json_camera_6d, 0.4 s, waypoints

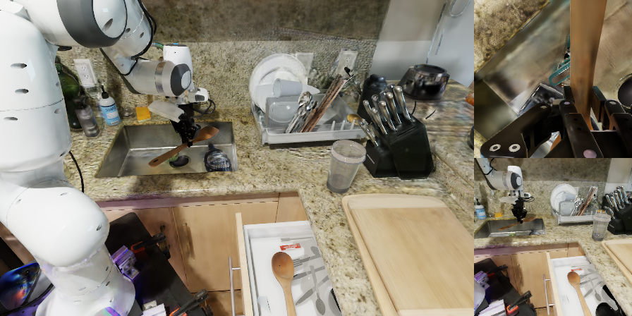R -187 -59 998, -1 82 58, -80 -35 49, 25. Camera 779, 0 -80 -61
{"arm": {"position": [-0.187, -0.059, 0.998], "rotation": [-0.601, 0.459, -0.654, -0.799, -0.353, 0.487], "gripper": 0.025}}

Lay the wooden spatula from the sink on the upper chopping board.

{"arm": {"position": [-0.063, -0.001, 0.906], "rotation": [-0.344, 0.566, -0.750, -0.939, -0.203, 0.278], "gripper": 0.000}}
